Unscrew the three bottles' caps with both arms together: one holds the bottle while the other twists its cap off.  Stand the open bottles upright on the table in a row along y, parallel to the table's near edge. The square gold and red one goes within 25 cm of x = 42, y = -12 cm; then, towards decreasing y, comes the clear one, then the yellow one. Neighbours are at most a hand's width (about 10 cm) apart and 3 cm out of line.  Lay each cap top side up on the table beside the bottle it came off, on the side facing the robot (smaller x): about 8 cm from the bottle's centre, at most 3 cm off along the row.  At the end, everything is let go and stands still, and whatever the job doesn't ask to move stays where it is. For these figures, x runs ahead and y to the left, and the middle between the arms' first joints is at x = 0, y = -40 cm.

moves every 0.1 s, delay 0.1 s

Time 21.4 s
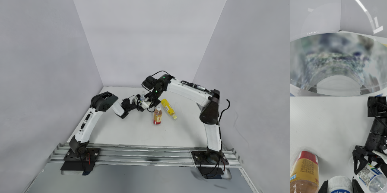C542 R508623361471594517430467563028 L503650405584497554554500416058

R496502504503505500490 L499504506502502498490
R497501503503503500490 L499503505502502498490
R497501502503502500490 L498503505502502498490
R497502502503502499490 L498503505
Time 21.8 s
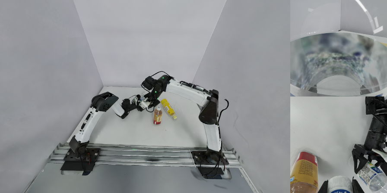C542 R507623362471594518432466565028 L503651405584497553553500415058

R498502502502502499490 L498503505
R498502501 L498503505
R499502501 L499502503
R499502501
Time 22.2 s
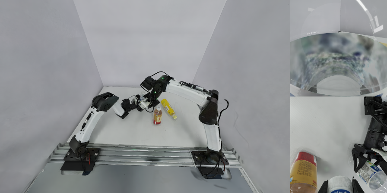C542 R507623362472594520433465565028 L502652406585495552553500415058

hold
hold
hold
hold
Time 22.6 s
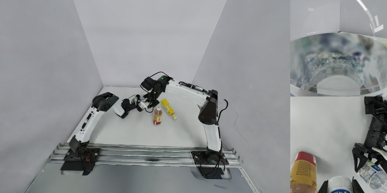C542 R507624363472594521433465566028 L502652406585495552552500415058

hold
R497506504500505500490 L500501500500499501540
R494513509500511499490 L500501500500499501540
R491520514500516499490 L499501500500499501540
R490523516500519499490 L499501501500499501508
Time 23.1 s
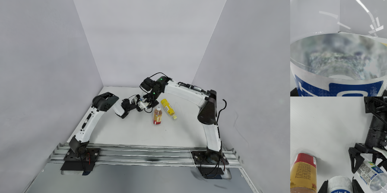C542 R506625363473594521435466568028 L502651406585495552552500415094

R490520519500520500490 L492499497
R490515520501521501490 L487497493
R490512520502520502490 L475492486
R492514519502520501490 L466485480
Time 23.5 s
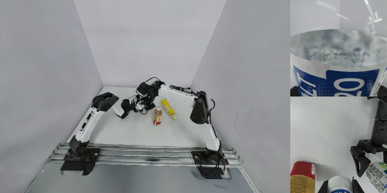C542 R504636367481595524448470580028 L501654405585497552552499415102

R495509514502516501490 L470475484503500498500
R495509514502515501490 L469461488506502496500
R495510514502515501490 L468459490507503496500
R495507514503514502490 L469466488505504498500
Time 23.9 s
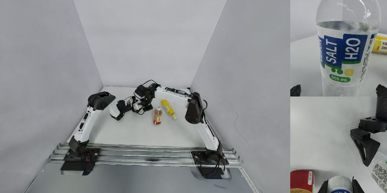C542 R502642371486596526461471587028 L491652401584499554554498416102

R496510514502513502490 L467467497505503498500
R498511513502513501490 L468467504504503498500
R497512514502514501490 L466469507503504499500
R498507513502511501490 L474476503502504499500
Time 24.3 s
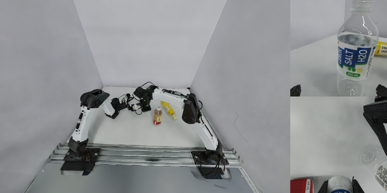C542 R501647373490595528471470591028 L480645403584496554554500416102

R499508513502511502490 L475479503500504500500
R500508514503511502490 L475482504498504500500
R500510516503513503490 L471480507497504501500
R501510513502510502490 L476479506498503500500
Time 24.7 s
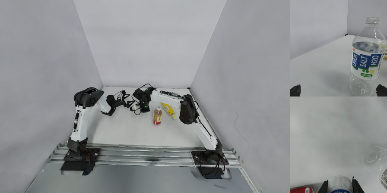C542 R500651375492595529480470593028 L471640407584494554554501416102

R503515513502511501490 L472476505500502500500
R504517514502511501490 L473474501501502500500
R506521516502513501490 L469472499502501500500
R507525516501511501490 L463469492503498500500
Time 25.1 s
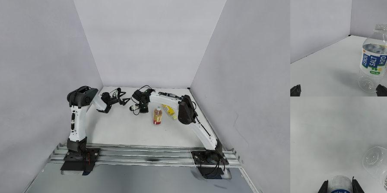C542 R499655377492595531489468594028 L461635410583494555555501416102

R508526516501510500490 L461471485503495500500
R508524517501509500490 L462477477502494500500
R507516515502507500490 L474483479501496500500
R506515514501505500490 L474483479500495500500
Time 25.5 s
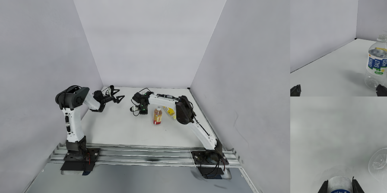C542 R499663379494595532496468595028 L448627408579492560561504421102

R506515513501504500490 L472481477498493499500
R505517513501503500490 L466479473496491499500
R506515512501503500490 L472483479496493499500
R507512511 L474487477490492497500
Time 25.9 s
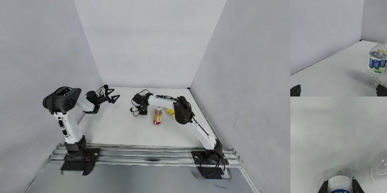C542 R499667381494594532498468595028 L439620402574490566567505426102

R507510510 L476495473484491495500
R507508509 L478501472481491495500
R508507508500502499520 L488502466478492495500
R508506507500502498520 L498510464474493494500
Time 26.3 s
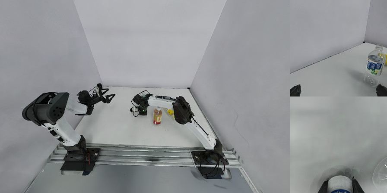C542 R498669382493594533499467594028 L432613395569492572572500431102

R508504506500502498519 L514525461471498495500
R509507500497501498500 L526533463473502497500
R509508499497501498500 L535540467475506498500
R509508499497501498500 L525539476479504499500
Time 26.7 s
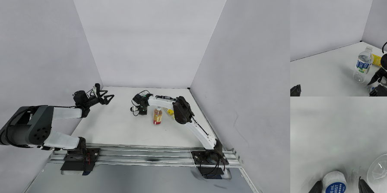C542 R498668384493593536500464593047 L436611385568500573572487432102

R509504498497501497500 L525535478484505501500
R509500497497501497500 L528529479489506502500
R509497495497501497500 L537529475491510502500
R509496495497500497500 L530525478493509502500
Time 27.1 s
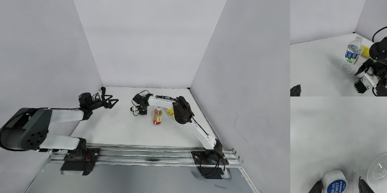C542 R498668384493593536500464593047 L445618380573509567567479429102

R510487493497500497500 L529526481494509503500
R510478490498499497500 L531527482496509503500
R511469488498498497500 L540528479498512504500
R509467489498498498500 L532522482500510503500
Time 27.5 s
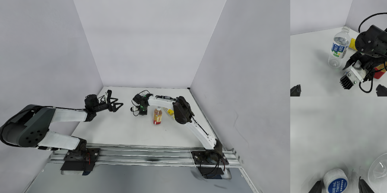C542 R499668383495594534500465594047 L456624376580513558560476423102

R508454490500498499500 L531519483503510503500
R504440493502497501500 L531516484505510502500
R503427494503496502500 L539519481506512503500
R500428496504496504500 L531515484506510502500
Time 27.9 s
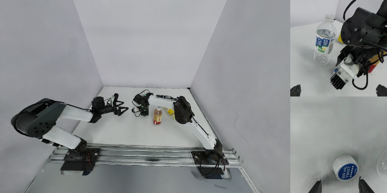C542 R503666381501595530498470595047 L467630371586516548551476417102

R505427498503496506500 L532511487508509501500
R512430499502496507500 L533507489510509500500
R516430502501496508500 L541508487511511500500
R513436503502496508500 L534503490511510499500
